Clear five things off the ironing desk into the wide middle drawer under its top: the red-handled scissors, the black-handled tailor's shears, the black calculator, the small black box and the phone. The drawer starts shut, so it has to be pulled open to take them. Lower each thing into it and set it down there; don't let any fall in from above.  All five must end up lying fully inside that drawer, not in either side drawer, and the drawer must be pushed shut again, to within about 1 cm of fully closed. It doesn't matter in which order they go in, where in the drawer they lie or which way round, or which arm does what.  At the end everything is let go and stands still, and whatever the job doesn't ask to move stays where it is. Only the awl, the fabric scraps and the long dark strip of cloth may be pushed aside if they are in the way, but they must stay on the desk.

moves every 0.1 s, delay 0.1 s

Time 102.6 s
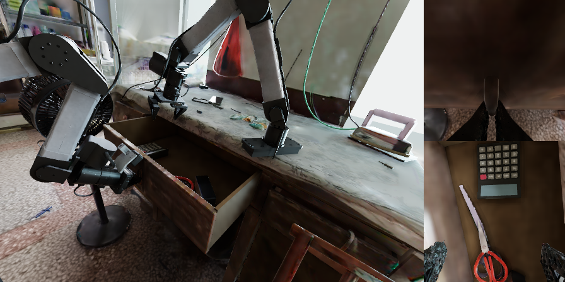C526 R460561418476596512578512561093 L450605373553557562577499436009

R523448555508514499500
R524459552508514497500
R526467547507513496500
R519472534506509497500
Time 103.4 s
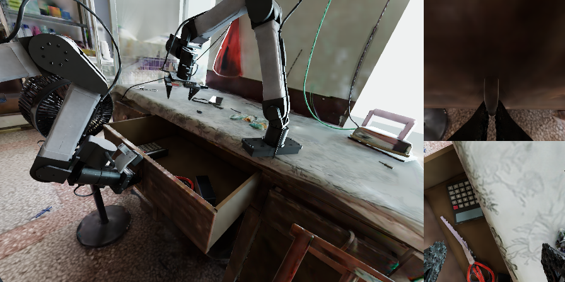C526 R470546443482596522591507542093 L450605373553557562577499436009

R523493538504510495500
R525497537504510494500
R527496543504512495500
R523494536504510496500
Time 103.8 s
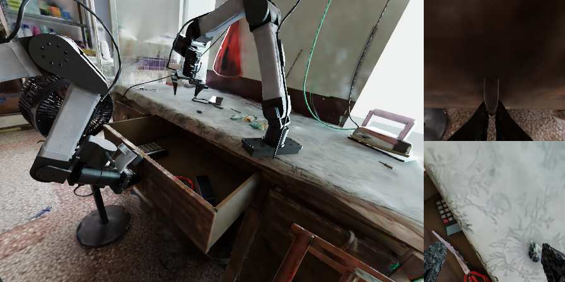C526 R475545453487596525594504533093 L450605373553557562577499436009

R525493537504510496500
R525493538504511496500
R528493544505512495500
R525494536504510496500
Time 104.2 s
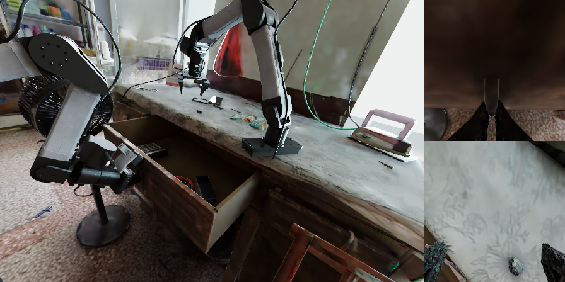C526 R481544464491596527597503524093 L450605373553557562577499436009

R528494536504511496500
R528494536505511496500
R530493542505512496500
R527494535505510496500
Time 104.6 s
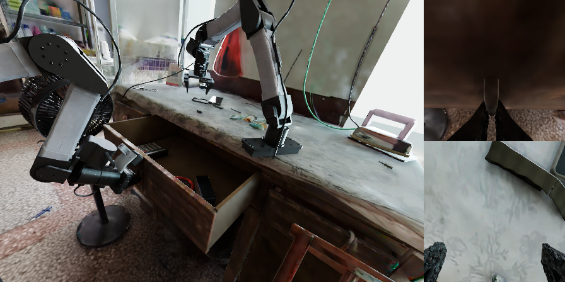C526 R487544474495595530599501514093 L450605373553557562577499436009

R528494535505510496500
R529494535505510497500
R531493541506512497500
R528494534505510497500
